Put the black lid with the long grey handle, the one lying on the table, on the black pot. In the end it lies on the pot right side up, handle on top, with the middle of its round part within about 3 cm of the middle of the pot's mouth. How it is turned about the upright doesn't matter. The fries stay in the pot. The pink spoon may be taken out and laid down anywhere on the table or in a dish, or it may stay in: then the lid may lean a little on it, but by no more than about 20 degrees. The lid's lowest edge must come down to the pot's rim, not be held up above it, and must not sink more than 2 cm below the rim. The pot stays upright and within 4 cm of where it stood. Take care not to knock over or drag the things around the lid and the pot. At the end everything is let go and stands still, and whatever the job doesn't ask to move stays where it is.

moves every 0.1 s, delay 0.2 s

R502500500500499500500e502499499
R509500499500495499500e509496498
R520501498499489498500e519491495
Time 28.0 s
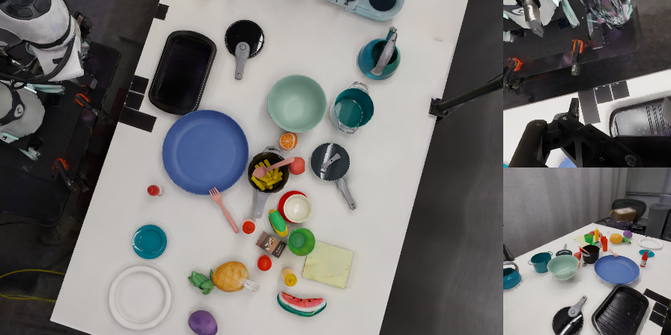C584 R402722335480597513551499586088e298639333

R534502498499482498500e534486492
R548503498498474498500e550481489
R562506499498468498500e567478486
R575510502499462498500e582478484
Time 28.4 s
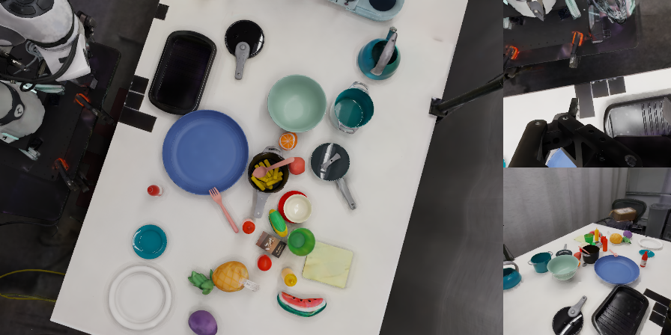C584 R406722335482598511542498591088e302638332

R586516506500457498500e594481482
R594524511500453499500e603487482
R600532516501451499500e610495483
R604540522502449499500e615505485
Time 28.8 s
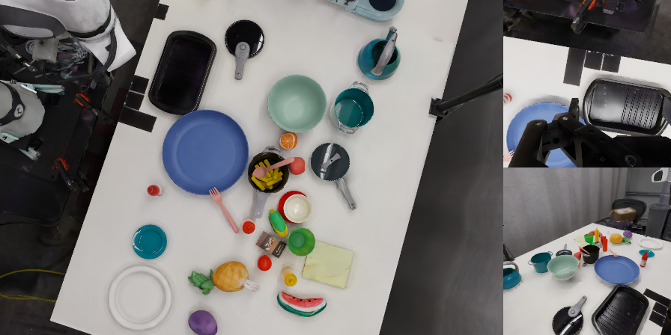C584 R425725335485599503506498600088e318633329

R605548527503447498500e615515487
R604555531503447498500e613525490
R600560533504448498500e609535492
R594564536504450498500e602543494
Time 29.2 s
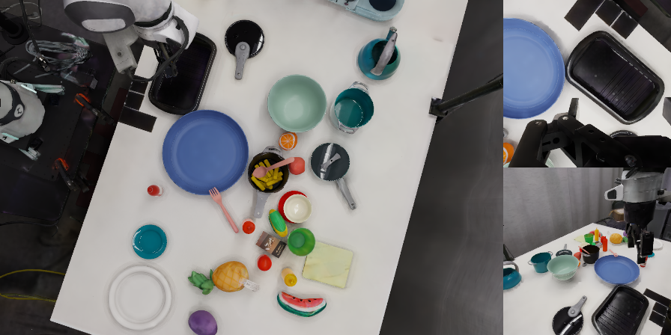C584 R452737341489599497455498589088e346633325

R587565538505453497500e594549496
R579565538505456497500e583552498
R569562537505460496500e572553500
R560556535505465496500e561551501
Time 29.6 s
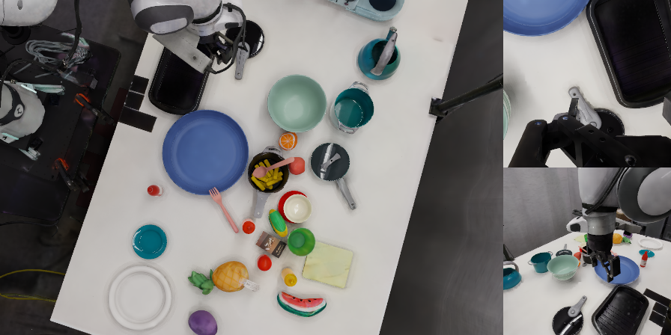C584 R478758352494600496415497552088e375644324

R550547530504471496500e549546502
R541536524503477497500e538538502
R532522517502484497500e526528501
R523510511502490498500e516518501
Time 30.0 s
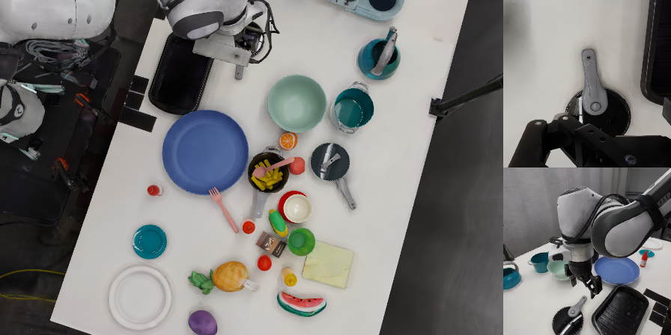C584 R489774360497600499403497526088e389655324

R518501506501495498500
R514497503501497498500
R511496503500498498500
R510497502
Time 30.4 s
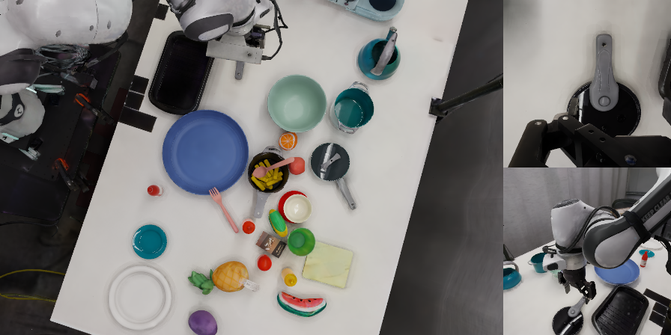C584 R493778363498600500401498517088e394660324

R509498502
R508499502
R505500501
R503501500
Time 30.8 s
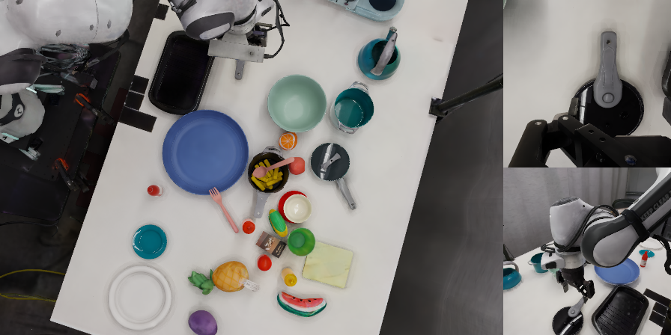C584 R495777363499600500401499516088e394660324

hold
hold
hold
hold
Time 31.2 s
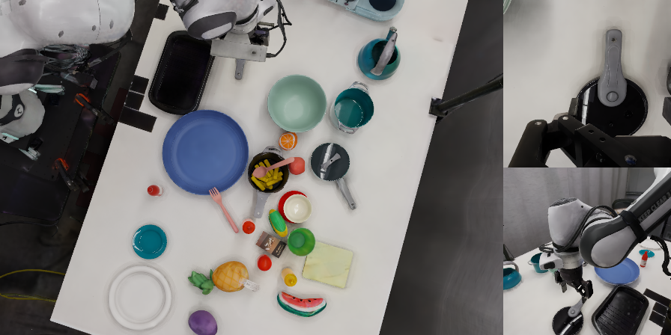C584 R496778363500600500401500515088e395661324

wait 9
R498505492500499500462
R497511485500499500462
R495524480500499500464
R495534478500499500475
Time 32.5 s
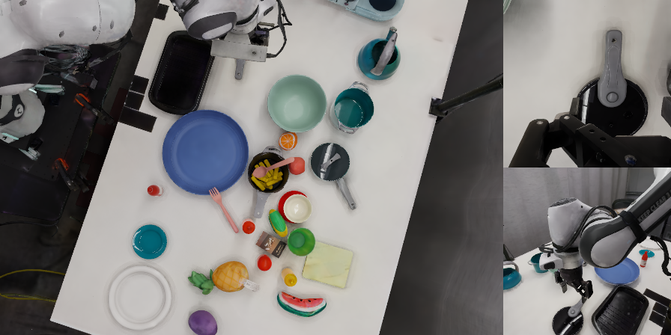C584 R496778363499600500401499515081e395661324

R496538481501500499485
R498533487502500499495
R499529492
R500524496
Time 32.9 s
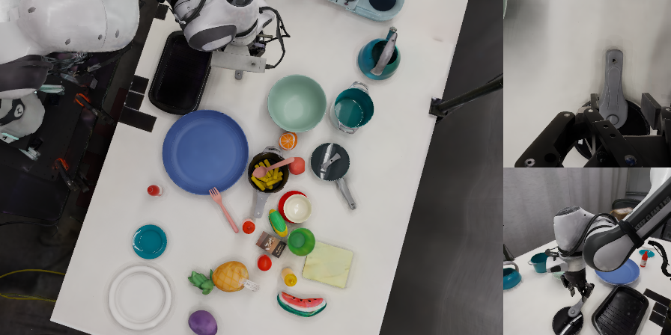C584 R494787357497600499401498514051e396663323

R501520498
R501518499
R501515499
R501514498
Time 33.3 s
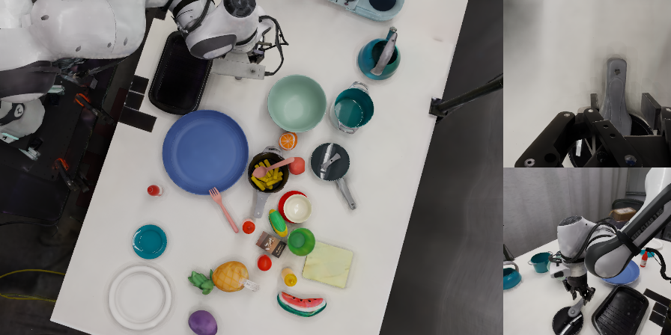C584 R494792356497600499401497514051e398666322

R502514498
R502514498
R502515499
R502512499
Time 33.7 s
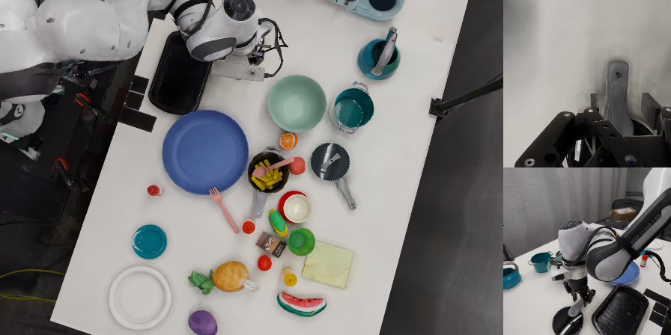C584 R494794356497600499401497514051e399667322

R502509500
R503507500
R503505499
R503505499
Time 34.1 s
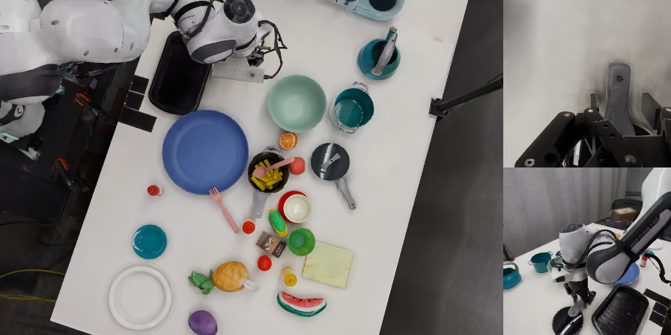C584 R494797356497600500401497514051e400668322

R503505499
R501505499
R499504500
R498502500
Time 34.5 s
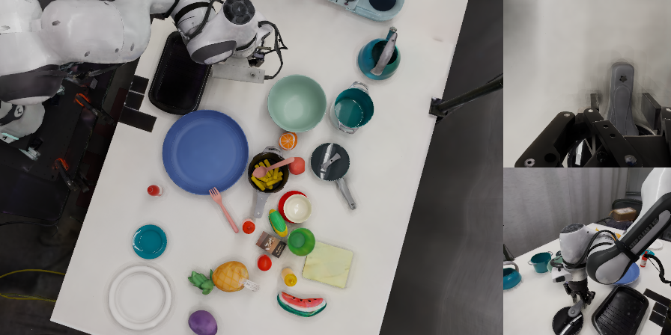C584 R495797356498600500401498514051e400669322

hold
hold
R499498500
R499498499
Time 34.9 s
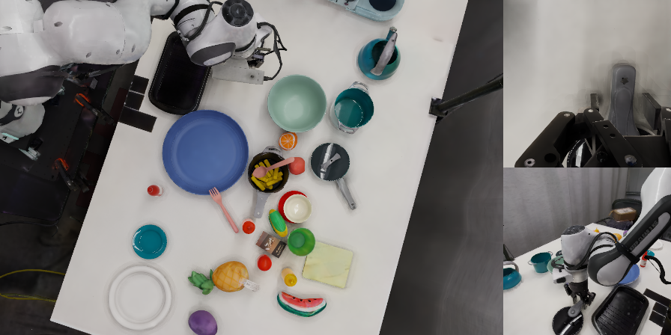C584 R495798356499600501401499514051e400669322

R499498499
R499498499
R499498499
R499498499
R499498499
R499498499
R499498499
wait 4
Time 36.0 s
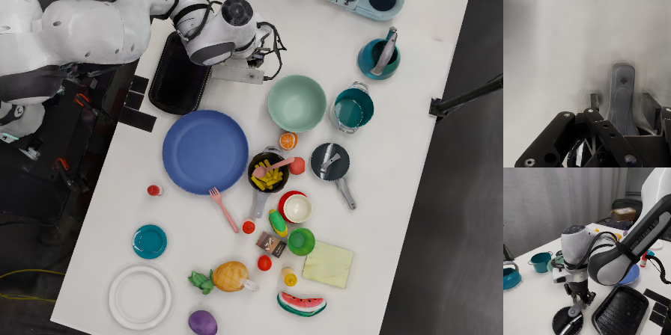C584 R494798356499600500401499514051e400669322

hold
R500500500500500500460
R500500500500500500460
R500500500500500500460
R500500500500500500463
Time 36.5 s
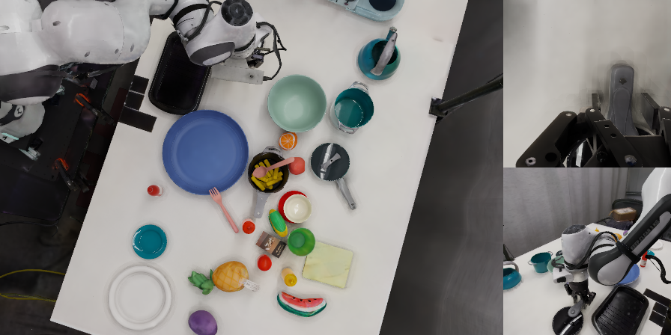C584 R494798356499600500401499514038e400668322

R500500500500500500473
R500500500500500500475
R500500500500500500475
R500500500500500500475
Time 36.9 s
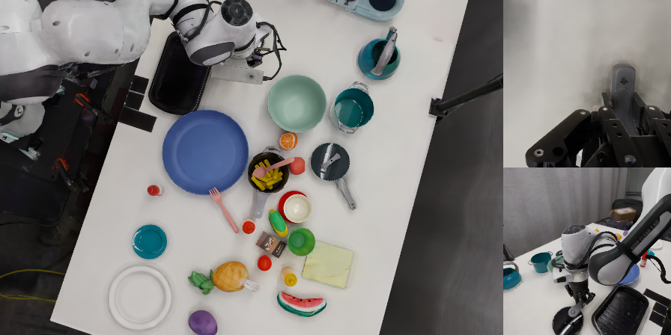C584 R494798356499600500401499514026e400668322

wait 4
R500492500
R500484500
R500468500
R499455500
R497444498
R495438497
R494440492
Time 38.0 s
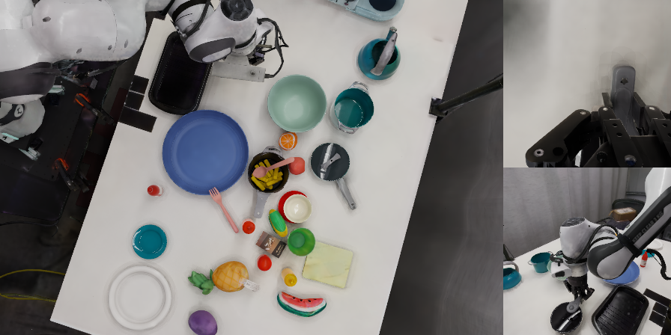C584 R496790355501600499401501514026e397665322

R494446488503500502490
R495456482503499502490
R496464478503498503490
R498473472504498503490
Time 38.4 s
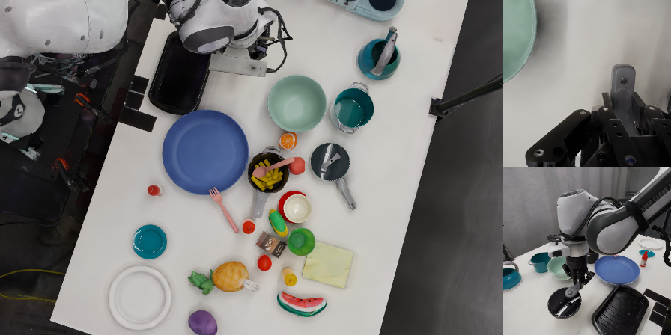C584 R497771349502600497401502517026e391657320

R500479468504498503490
R501484469504498503490
R502489467504498502490
R504493467505498502490
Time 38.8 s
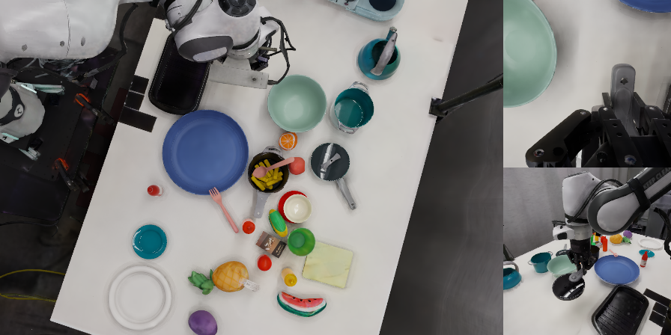C584 R497764339501600496402502517026e387653317

R504495469505498502490
R505496466504498502490
R507497464504498502490
R508496467504497502490
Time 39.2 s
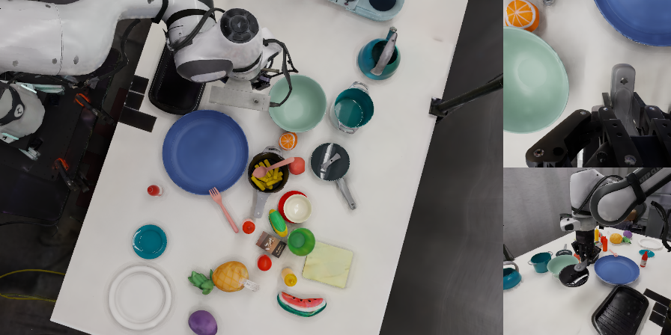C584 R498762325501600497402502518026e386653313

R510496466504498502490
R512497465505498502490
R513499468505498501490
R514501466505498501490
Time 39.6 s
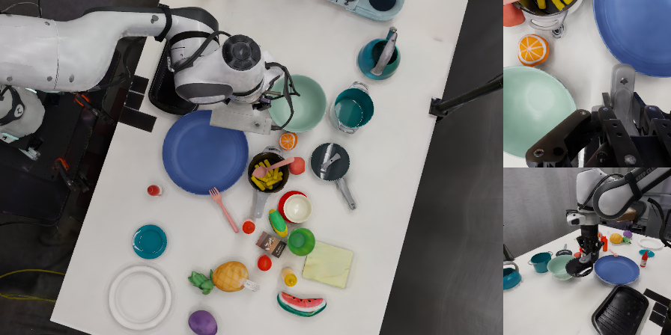C584 R499761311500600496402501518026e386653309

R515502465505498501490
R516503467505498501490
R517503466505498501490
R518503464506498501490
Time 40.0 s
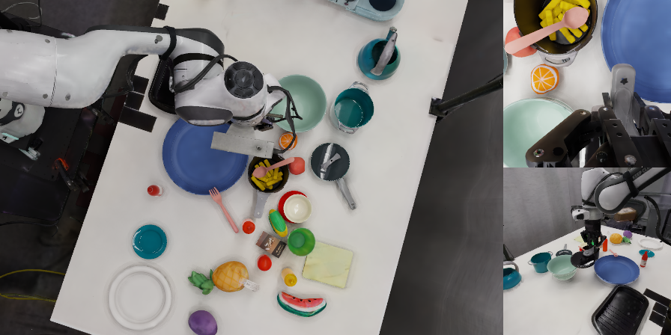C584 R500761298501600495402501519026e386654305

R518503467506497501490
R518503465506497501490
R518503463505498501490
R518503466505498501490
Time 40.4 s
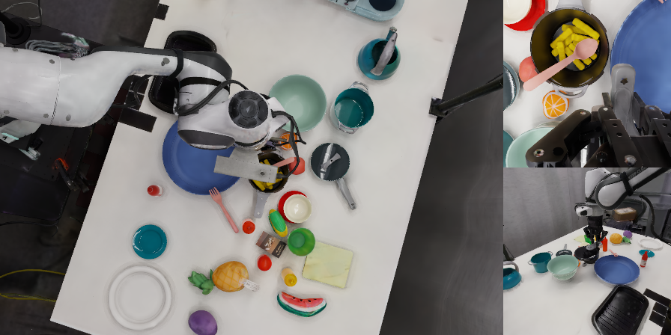C584 R501761286500600496402501519026e387656302

R518503470505498501490
R518503475506497500490
R517503480506497500490
R516503485505497500490
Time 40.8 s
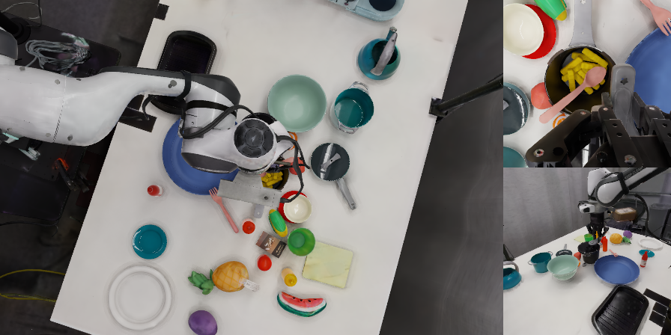C584 R503761273499600496402500520026e389660298

R515503489505497500490
R514503493505497500490
R513503495505497500490
R512503496505497500490
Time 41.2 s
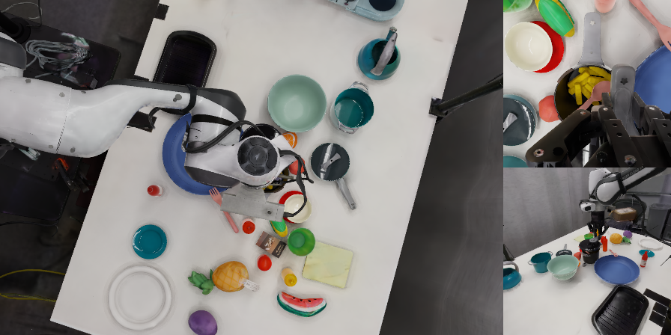C584 R504761267499600496402500520026e391663295

R512503496505498500490
R512503495505498500490
R511503496505497500490
R511503499505497500490
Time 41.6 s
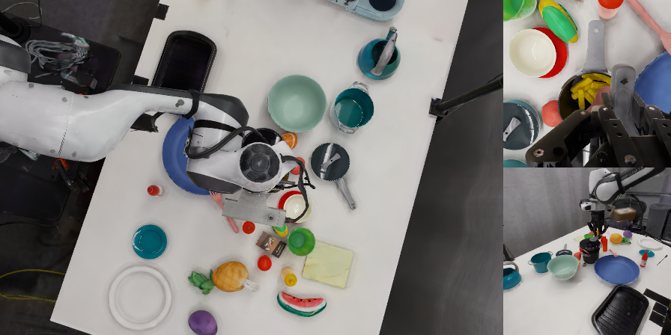C584 R505761264499600496402500520026e391664294

R510503502505497500490
R510503504505497500490
R510503505505497500490
R509503505505497500490
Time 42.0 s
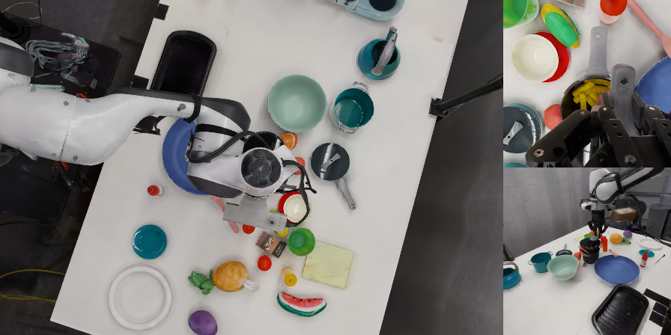C584 R505761262499600496402500520026e392666293

R510502504504498499490
R509500503
R507497502
R504496501
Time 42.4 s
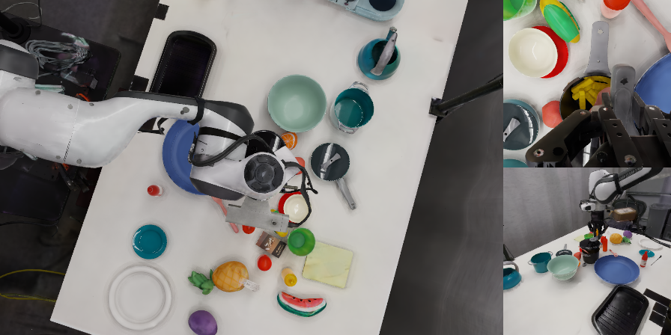C584 R506762263499600500402499518026e393667293

R502496501
R500498501
hold
hold
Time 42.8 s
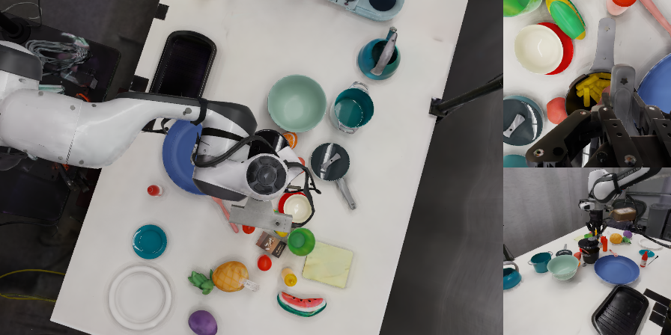C584 R508761264500600501402500518026e394668293

R498501499
R498501499
R498500499
R498500499
R498500499
R498500500
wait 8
R500501490501500499490
R501502480501500497490
R502511472503500495490
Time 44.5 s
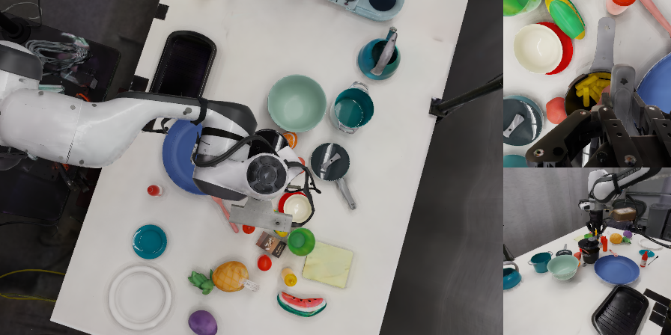C584 R508762263499600501402499518026e394669292

R504519468505499492490
R505528473505498491490
R506535480505497491490
R507535491504497493490
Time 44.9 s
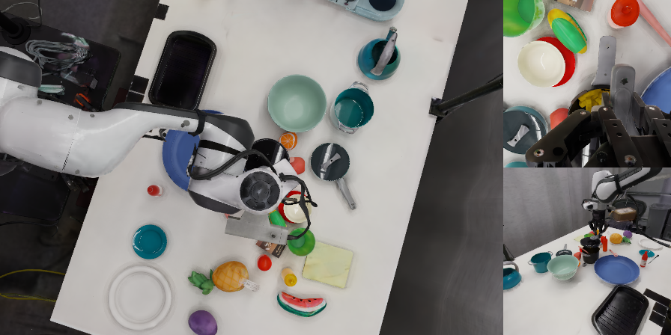C584 R507764256503600502402502519026e393669290

R508532498504497495490
R509526503503497496490
R510521504503497496490
R509515503502498497490
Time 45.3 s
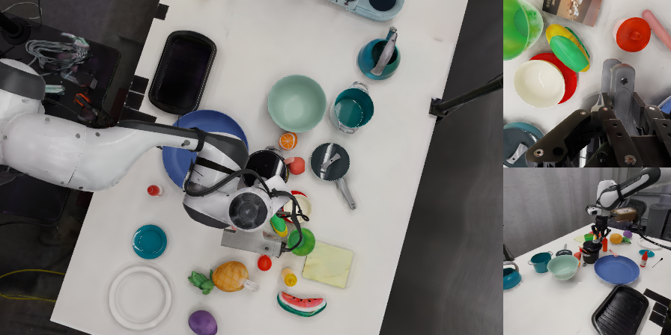C584 R506774252507600505402506519026e393672287

R508512502502498497490
R508508501502498497530
R508506501502498497530
R508504501502498497530
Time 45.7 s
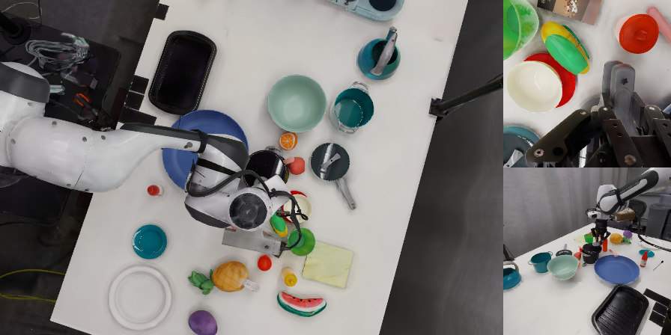C584 R507778252507600505402506519026e394673286

R508504501502498497520
R508504501502498497511
R507504501502498497500
R506503500
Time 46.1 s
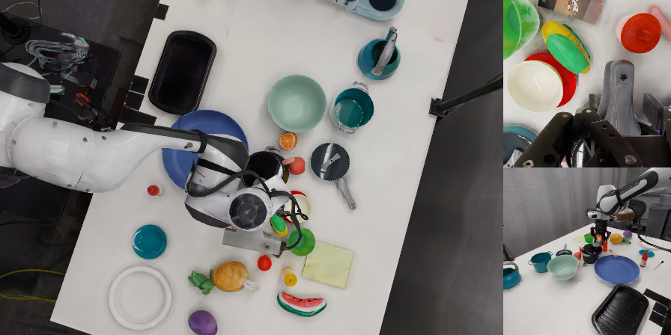C584 R507778252508600505402507519055e394674286

R504502499
R503500499
R503499500
R502498500
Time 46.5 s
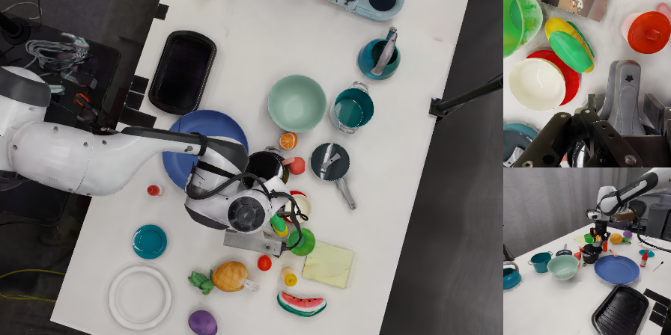C584 R508779252510599507402508517056e394674285

R502499500
hold
R499493500
R498486500
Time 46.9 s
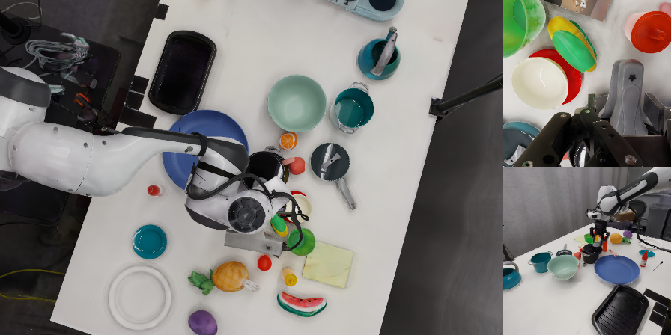C584 R509779252510599507402509517056e394675284

R497471500499500502533
R494458500499500503533
R492445500497500506531
R491437501496500508521
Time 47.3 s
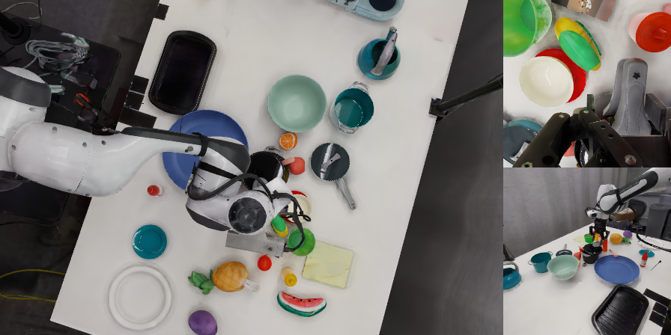C584 R510776252511599507402510517063e394674285

R492432502494500510512
R494432503492500511500
R495452500492501509500
R495473497493503507500
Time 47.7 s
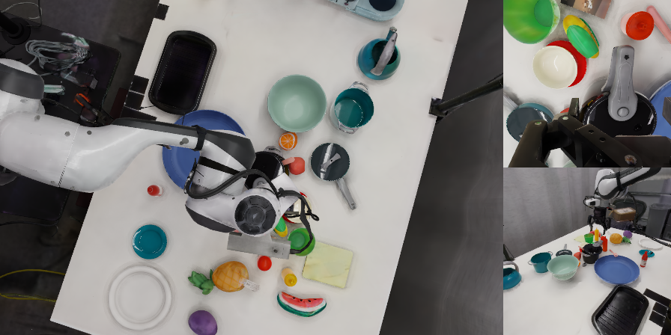C584 R510758253506600507401505515088e393671287

R494491494494503505500
R493500491495504504500
R494502491495503504500
R495501492495503504500
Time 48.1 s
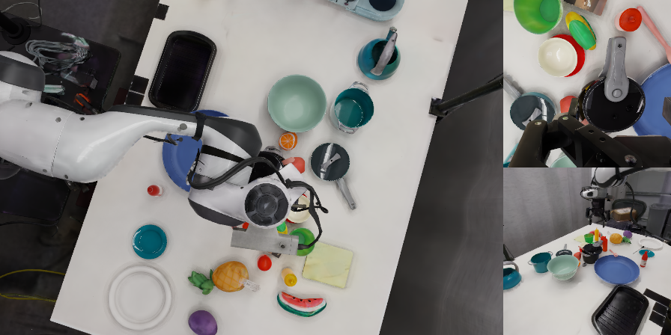C584 R510748254503600505401502514088e394671289

R497499496496503503500
R499498499497502501500
hold
hold
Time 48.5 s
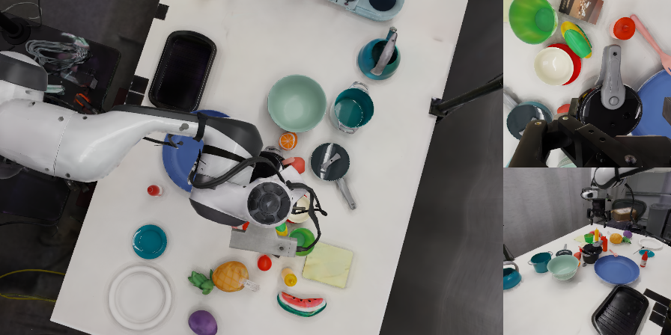C584 R509749252500600501401500516088e395671290

R498499498
R498499499
hold
hold
